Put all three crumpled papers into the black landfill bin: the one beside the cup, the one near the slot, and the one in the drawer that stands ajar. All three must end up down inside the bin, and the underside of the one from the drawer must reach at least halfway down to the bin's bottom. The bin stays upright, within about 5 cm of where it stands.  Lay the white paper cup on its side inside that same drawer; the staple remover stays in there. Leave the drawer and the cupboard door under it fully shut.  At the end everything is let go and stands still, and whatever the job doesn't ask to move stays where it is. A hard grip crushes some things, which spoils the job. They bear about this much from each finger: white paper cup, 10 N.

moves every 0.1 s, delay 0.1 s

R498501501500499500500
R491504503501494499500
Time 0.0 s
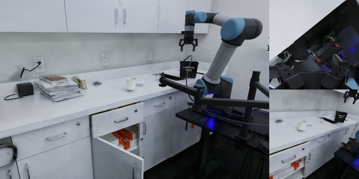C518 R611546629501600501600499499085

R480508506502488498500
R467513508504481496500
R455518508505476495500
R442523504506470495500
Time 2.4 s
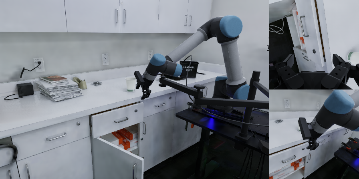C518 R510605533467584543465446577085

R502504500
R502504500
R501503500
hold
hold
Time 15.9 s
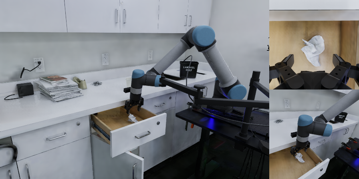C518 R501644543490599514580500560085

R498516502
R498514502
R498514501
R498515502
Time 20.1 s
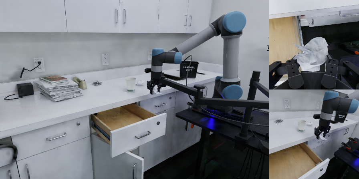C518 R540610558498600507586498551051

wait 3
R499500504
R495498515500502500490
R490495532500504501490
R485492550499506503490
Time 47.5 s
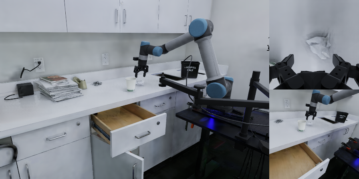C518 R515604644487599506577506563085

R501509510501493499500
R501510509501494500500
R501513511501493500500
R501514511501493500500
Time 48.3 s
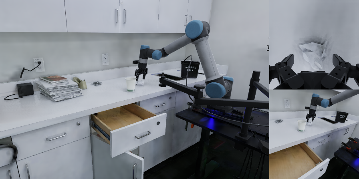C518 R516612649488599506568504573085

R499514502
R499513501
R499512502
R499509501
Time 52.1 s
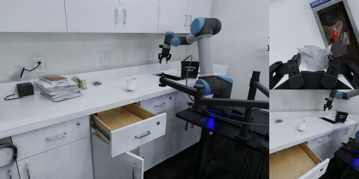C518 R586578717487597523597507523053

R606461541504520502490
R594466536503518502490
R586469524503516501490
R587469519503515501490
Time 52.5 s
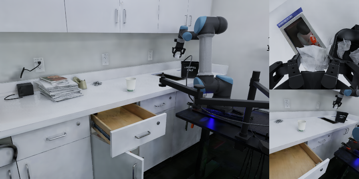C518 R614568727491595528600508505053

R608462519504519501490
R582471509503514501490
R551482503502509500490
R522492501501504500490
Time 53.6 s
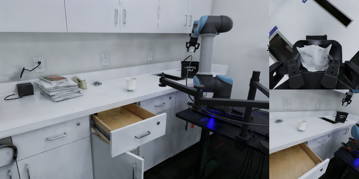C518 R649556731497594534598509484052

R489653506469499505490
R491615501477499504490
R493579494484500502490
R496531495494500501490
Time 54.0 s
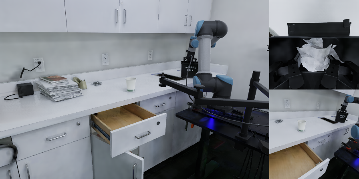C518 R647596733491599507598510481052

R497525496495500501490
R499503498
R499502499
R499502499
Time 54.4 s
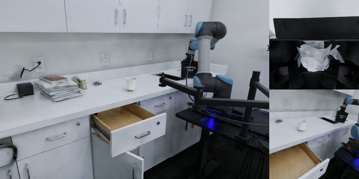C518 R646602732490599502598510481052

R500502499
R500502499
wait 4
R500500500499500500534
R500499500500500500534
R500499500500500500534
R500499500500500499526
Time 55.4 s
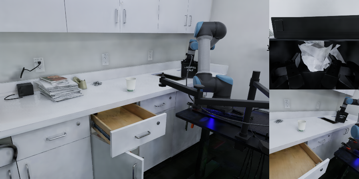C518 R646603732490600502598510481072

R500498500500500500513
R500498501
hold
hold
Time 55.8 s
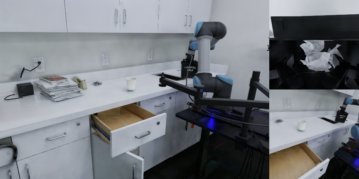C518 R646602732490599502598510481085

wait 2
R502470503504500498500
R508406505513500496500
R512349499521501494500
R509386496516501496500
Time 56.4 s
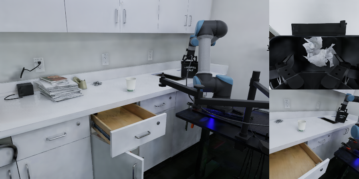C518 R648575733495599515598508482085

R505422491511501497500
R502471496505500499500
R502477497504500499500
hold
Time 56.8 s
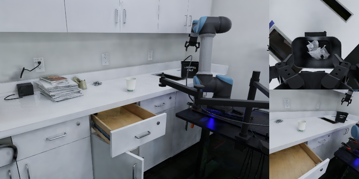C518 R649556731498597524598507482085

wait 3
R498502500500499501500
R489506499499495501500
R475513499499490503500
R459521497498484504500
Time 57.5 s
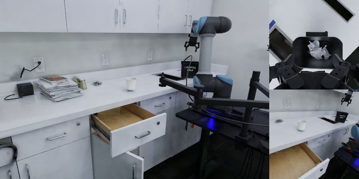C518 R646557731495597524599508487085

R445529495498479506500
R432535491498474507500
R422540486499470509500
R413543479499466510500
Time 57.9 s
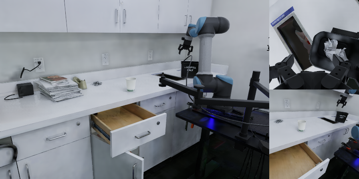C518 R627566730483596520598515512085

R406545471500463511500
R401545463501461513500
R399545454502460515500
R399544444502459516500
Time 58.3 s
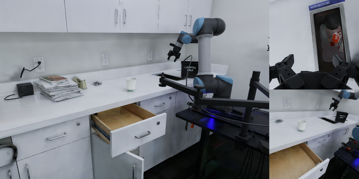C518 R593581720462592508579528555085

R400543435503459517500
R403541427503459519500
R408538420504460521500
R416535414504462522500
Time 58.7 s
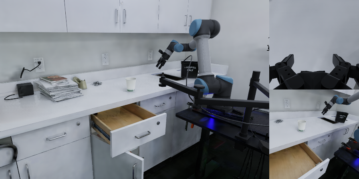C518 R552596694441579484527537589085

R424531410505464523500
R432527408505467523500
R441523408505469523500
R450520409504473523500
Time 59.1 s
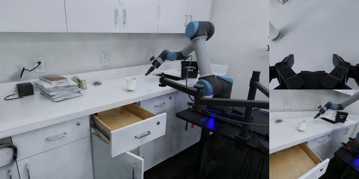C518 R528605667432565465482532593085

R459517413503475523500
R467515418503479522500
R474512426503481520500
R480510434502485517500
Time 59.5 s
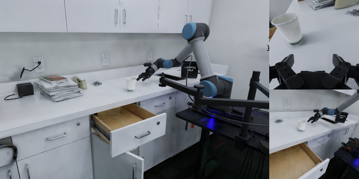C518 R511610633430546446445514582085

R485508444501487515500
R490507455501490512500
R494505466500493509500
R497504479500496505500
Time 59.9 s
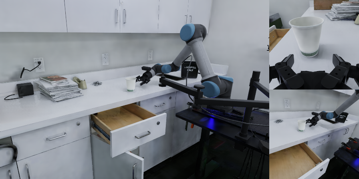C518 R506612617431536437433502574085

R499503489
R500503496
R500503498
R500503498
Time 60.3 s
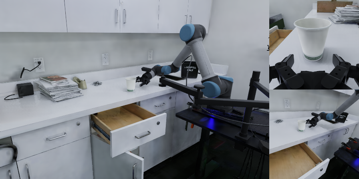C518 R505612614431534436432500573085

R500503498
hold
hold
hold
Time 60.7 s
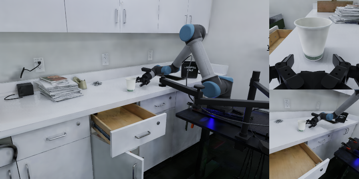C518 R505613614431534436432501573085

hold
R496501496
R492502492
R489503488
R492502492
R492502492
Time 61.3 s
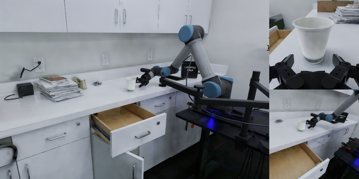C518 R502614611431534436432501573085

R491502492
R488503489
R487502490
R487502489
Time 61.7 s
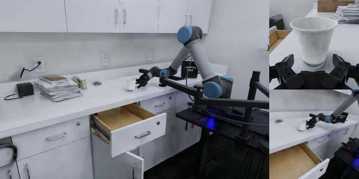C518 R499615607431534436432501573085

R490501492
R491502492
R490502492
R488502490
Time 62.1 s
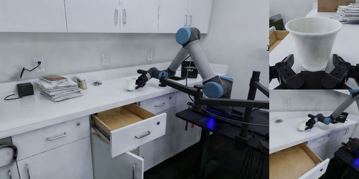C518 R496615604431534436432501573085

R488502490
R492502494500500500485
R495501497500500500485
R498500500500500500487
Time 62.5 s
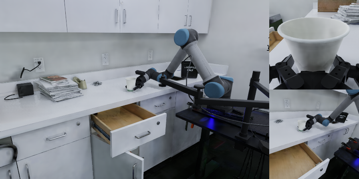C518 R492616601431534436432501573077

R498500499
R498499500
R499498500
R499492501
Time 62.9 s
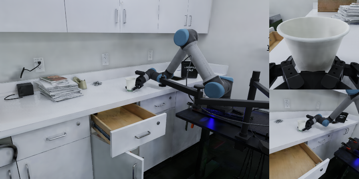C518 R492616601432534436432501573071

R499487501
R499482501
R499483501
R499482501
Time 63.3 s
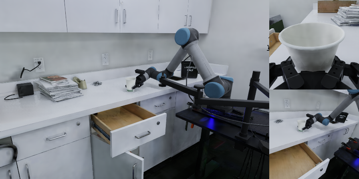C518 R492613601432534435432501573071

R499481501
R499479501
R499479501
R499482501
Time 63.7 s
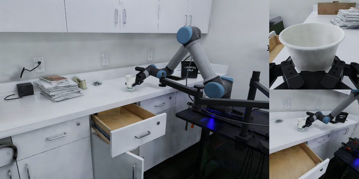C518 R492608601432534435432502573071

R499488501
R499493501
R499495501
R499495501
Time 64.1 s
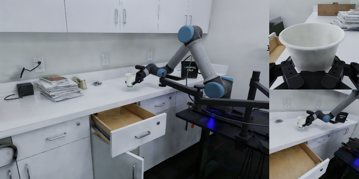C518 R492605601432534435432501573071

R500497501
hold
hold
hold
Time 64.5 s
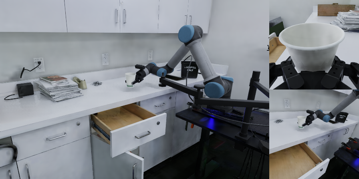C518 R492604601432534436432501573071

hold
R500500493501500499500
R501501474503499495500
R503503447506497489500
R508503422509497484500
R514502408512498482500
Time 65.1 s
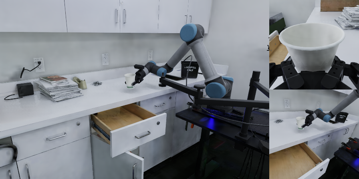C518 R492604589436543436430503572071

R521500402513500482500
R527497405515502484500
R532494412515505487500
R534491424514507491500
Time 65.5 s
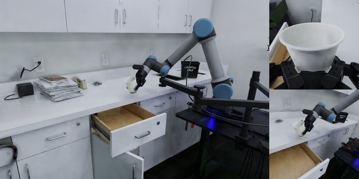C518 R498604555448566446432507573071

R532490438511508495500
R527491455508506497500
R518494472505504499500
R509498488
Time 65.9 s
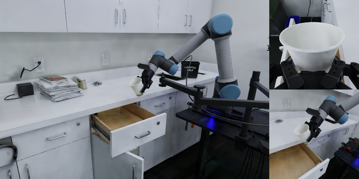C518 R508600533449576460439501579071

R503500496
hold
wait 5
R497512499502501496500
R489543498507501488500
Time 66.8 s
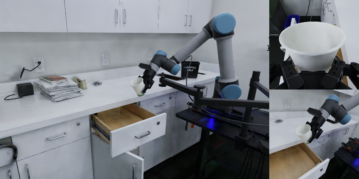C518 R509600531449577461440500580071

R482582495514502478500
R482613492520501472500
R490621491523500471500
R499608492522498474500
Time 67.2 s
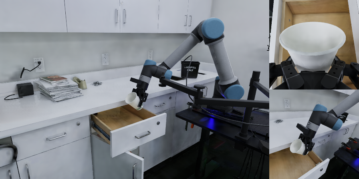C518 R503635529476595480442502581071

R504574494517498482500
R503536497508498492500
R501511499
R500502500
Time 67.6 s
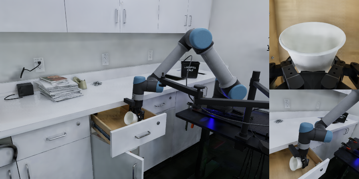C518 R504653527492599493440500580071

hold
R500502501
hold
hold
hold
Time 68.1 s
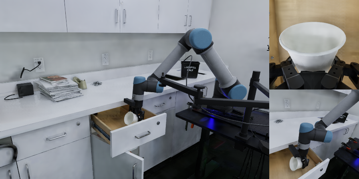C518 R504654527492599493440501580071

hold
R500504501505500494500
R501507501510500487500
R501508501514500483514
R501507501514500483514
R501504500509500490513
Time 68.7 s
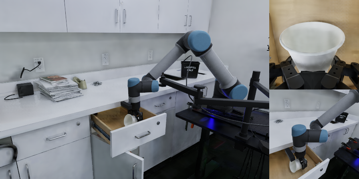C518 R504656528510599507440501580084

R500501499504500496500
R501494499499500502500
R500487498498500503500
R500482499496500504500
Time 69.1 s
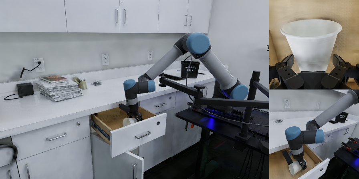C518 R505656528513599509440500580085

R499481499496500505500
R499481500496500505500
R499481499497500505500
R500487500498500503500
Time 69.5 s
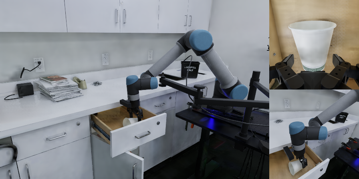C518 R504649528507600505440501580085

R500493500
R500497501
R500497500
R500497500
R500497500
R500498500
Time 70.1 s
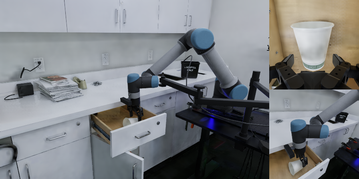C518 R504648528506600504440500580085

hold
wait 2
R501494498500504501500
R502489497499508501500
R503487496499509501500
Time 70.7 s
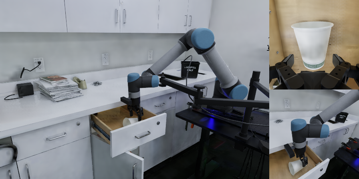C518 R504647527505600504442500582085

R503487496499509501500
R504487495499509502500
R504485494499511502500
R505485494499511502500
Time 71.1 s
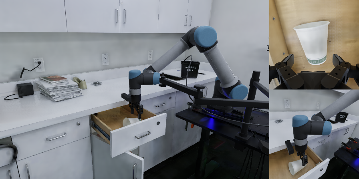C518 R505642526503600502453500588085

R503490496499507501500
R504491494499507502500
R504490492499509502500
R506487491500513503500
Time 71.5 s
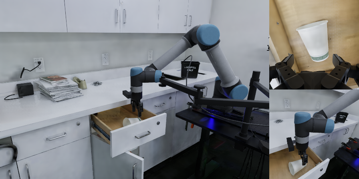C518 R507637524501600500464500593085

R505490493500510502500
R506493491501511503500
R506494489501513504500
R507494488501513504500
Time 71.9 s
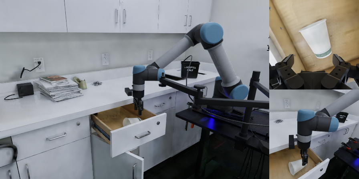C518 R508634521497600501479498598085

R507495488501513504500
R508496487501514504500
R508497487502514504500
R509497487502514504500
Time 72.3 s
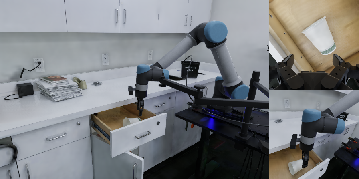C518 R511632517492600503496496600085

R509498487502514504500
R509498487501514505500
R509498488501514505500
R509499487501514505500
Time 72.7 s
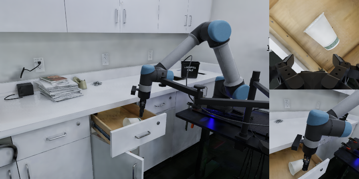C518 R513631513488599507512495599085

R509499488502514504500
R509500488502513504500
R510499488502514504500
R510500488501514504500
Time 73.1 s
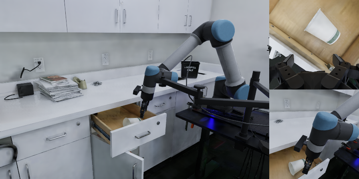C518 R516631509484598511529494595085

R510500487501514504500
R510500487501514504500
R510500488501513504500
R510500488502514504500
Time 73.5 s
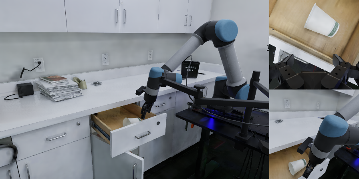C518 R520631505482597516546494588085

R510500488502514505500
R510500487502514504500
R510503488501515505500
R510504488502517505500
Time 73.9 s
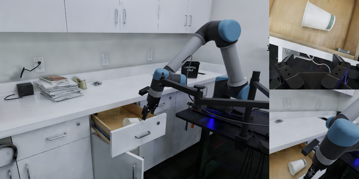C518 R523630500480595522563496577085

R507504491501513504500
R505509493503510504500
R504514495505509506500
R505516495506509507500
